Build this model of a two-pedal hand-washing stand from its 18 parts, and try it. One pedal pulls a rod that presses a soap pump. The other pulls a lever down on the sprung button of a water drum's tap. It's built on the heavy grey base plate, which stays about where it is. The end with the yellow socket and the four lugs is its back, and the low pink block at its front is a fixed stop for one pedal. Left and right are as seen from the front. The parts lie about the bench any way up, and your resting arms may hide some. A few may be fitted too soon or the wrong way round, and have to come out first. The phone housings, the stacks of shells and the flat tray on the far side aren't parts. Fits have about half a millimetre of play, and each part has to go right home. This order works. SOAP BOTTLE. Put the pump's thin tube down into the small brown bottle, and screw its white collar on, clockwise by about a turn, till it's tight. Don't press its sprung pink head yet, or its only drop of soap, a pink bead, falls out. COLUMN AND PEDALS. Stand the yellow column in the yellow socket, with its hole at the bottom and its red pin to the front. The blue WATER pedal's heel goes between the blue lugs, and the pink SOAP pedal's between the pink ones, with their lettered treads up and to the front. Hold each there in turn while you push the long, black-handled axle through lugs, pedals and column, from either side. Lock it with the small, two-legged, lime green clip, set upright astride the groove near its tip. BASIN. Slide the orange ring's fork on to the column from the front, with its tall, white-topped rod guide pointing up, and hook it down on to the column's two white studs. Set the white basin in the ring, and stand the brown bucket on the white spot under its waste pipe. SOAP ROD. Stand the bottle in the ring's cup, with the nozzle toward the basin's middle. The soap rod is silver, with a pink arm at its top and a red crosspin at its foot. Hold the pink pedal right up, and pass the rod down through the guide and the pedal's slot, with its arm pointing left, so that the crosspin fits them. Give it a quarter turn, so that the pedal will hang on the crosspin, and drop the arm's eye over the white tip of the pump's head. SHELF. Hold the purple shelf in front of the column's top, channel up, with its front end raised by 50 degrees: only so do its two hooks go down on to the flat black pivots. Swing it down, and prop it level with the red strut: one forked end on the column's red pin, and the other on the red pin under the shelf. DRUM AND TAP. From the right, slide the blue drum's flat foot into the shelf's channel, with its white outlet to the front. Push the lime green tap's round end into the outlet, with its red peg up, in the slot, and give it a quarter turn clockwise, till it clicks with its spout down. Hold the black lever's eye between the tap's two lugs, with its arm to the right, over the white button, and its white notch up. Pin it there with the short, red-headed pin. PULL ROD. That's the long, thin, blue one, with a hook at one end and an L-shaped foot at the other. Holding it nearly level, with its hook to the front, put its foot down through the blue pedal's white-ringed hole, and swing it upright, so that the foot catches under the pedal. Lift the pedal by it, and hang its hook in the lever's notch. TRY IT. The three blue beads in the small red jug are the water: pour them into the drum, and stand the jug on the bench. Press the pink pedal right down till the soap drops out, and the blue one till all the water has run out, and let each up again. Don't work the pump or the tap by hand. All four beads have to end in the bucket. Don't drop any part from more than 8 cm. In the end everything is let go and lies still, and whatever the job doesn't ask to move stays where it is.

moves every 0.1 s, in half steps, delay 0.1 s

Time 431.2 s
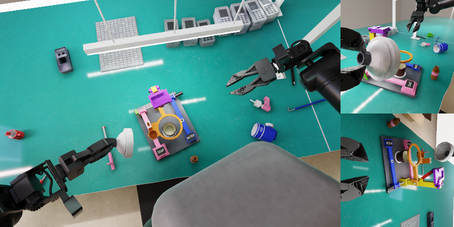C574 R556680325421556474468500595028e629619264 L454668272571543556475589463026e412624162

L618488524500464407490e622586474
L609478529499468415490e620574486
L588474531500474431490e602554495
L557480522502484456490e567532501
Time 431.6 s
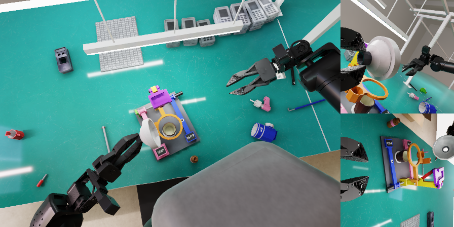C574 R556680325421556474468500595028e629619264 L475666277568499573540584464026e433639157

L525490508501496482490e528514503
L504496503
hold
hold
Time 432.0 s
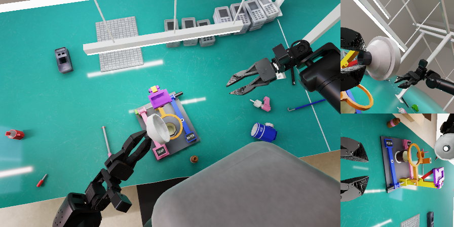C574 R556680325421556474468500595028e629619264 L480664278564490576552578466026e441643157

hold
R494500499502500502500e498502502
R478504500508496503500e493506505
R454506498517488507500e484510511
R430504494526482513500e477514518
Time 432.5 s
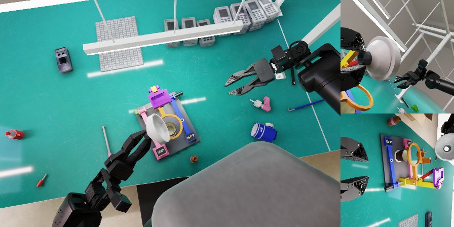C574 R553681325421556475466495594028e628620264 L480664278564490576552578466026e441643157

R413500489532478516500e470516521
R399496476533472520500e463518524
R389486463536468525500e459516527
R386480446536466528500e458514529
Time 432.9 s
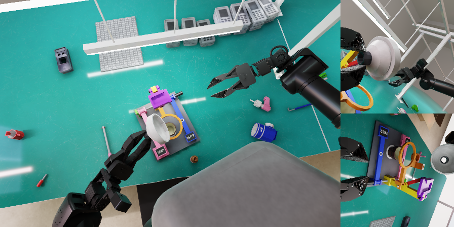C574 R534680321418551473453468582028e621623269 L480664278564490576552578466026e441643157

R391470426533462532500e456512529
R402466410529458531500e454510529
R417462403525458533500e455508527
R434460399521460532500e457504525
